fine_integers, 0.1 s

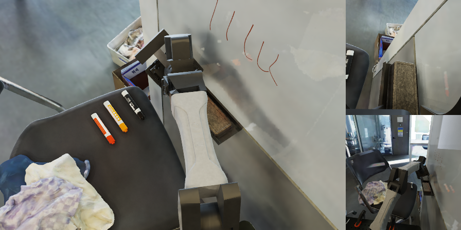R 547 -307 155, 68 -32 -66, 0 -90 43, 60. Camera 150 1 829, 40 -28 -87, -57 -82 0
54708,-30720,15471,25254,2280,9988,6016

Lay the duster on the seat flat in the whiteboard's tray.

54654,-30323,16193,25238,2286,10152,6123
